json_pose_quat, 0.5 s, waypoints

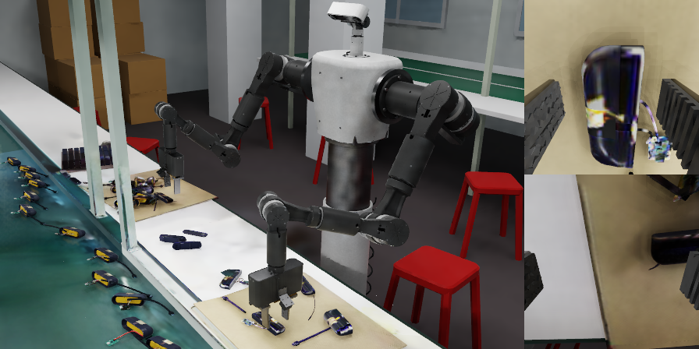R 488 -442 88, 1 -1 -100, -2 -100 0, 80. L 619 416 38, 0 -1 -100, 100 5 0, 55. Camera 1337 1414 872, -53 -78 -34, -83 56 0
{"right": {"position": [0.488, -0.442, 0.088], "rotation": [0.002, 1.000, -0.011, 0.007], "gripper": 0.080}, "left": {"position": [0.619, 0.416, 0.038], "rotation": [0.003, 0.690, 0.724, -0.001], "gripper": 0.055}}

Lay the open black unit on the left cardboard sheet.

{"right": {"position": [0.488, -0.444, 0.088]}, "left": {"position": [0.621, 0.414, 0.053], "rotation": [0.004, 0.690, 0.724, -0.002], "gripper": 0.054}}
